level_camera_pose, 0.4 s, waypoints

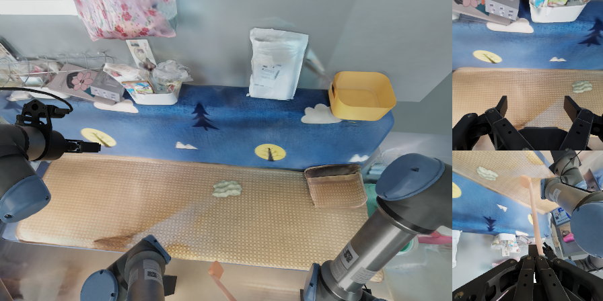R 25 437 -55, -58 57 59, -77 -14 -63, 0. L -444 558 335, 3 88 47, 100 1 -8, 88. Camera 1510, -4 87 49, 100 5 0
R506609236442557559423486437000 L389639334503588547600501492088

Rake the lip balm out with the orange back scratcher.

R508615229433556548431476432000
